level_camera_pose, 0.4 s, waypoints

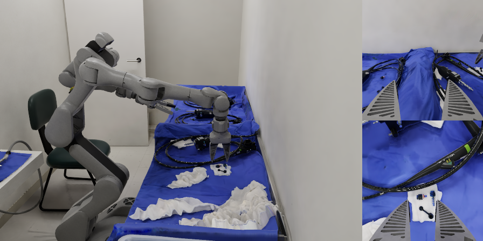R 196 774 1545, 3 99 16, 100 -3 -1, 64. L -52 653 1984, 93 36 -10, -11 0 -99, 119. Camera 835, 0 34 94, 100 0 0
R549694636503599516600497499064 L487663746593536490489500401119

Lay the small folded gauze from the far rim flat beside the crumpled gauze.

R547693634501599516600499495066
